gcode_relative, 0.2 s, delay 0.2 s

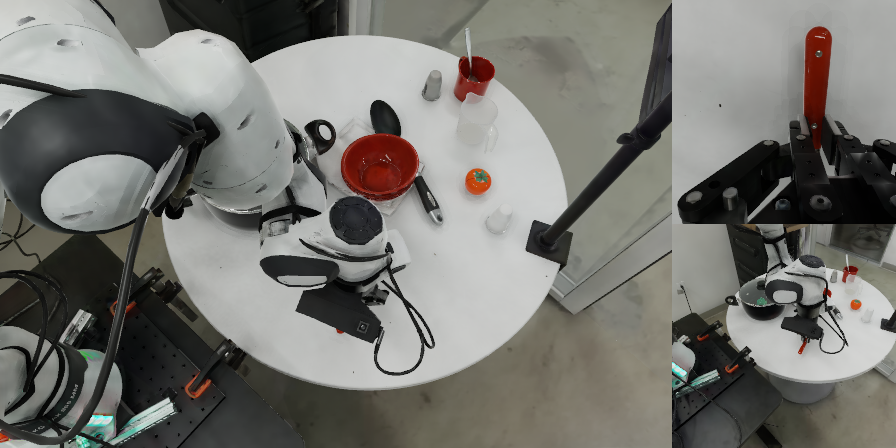R 431 -210 53, 2 -1 -100, -29 96 -2, 14. Camera 189 -379 956, 34 30 -89, 65 -76 0

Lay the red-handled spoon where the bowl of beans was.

G91 G1 X3.1 Y28.6 Z-1.8 A0.0 B0.1 C-0.2 S0.2
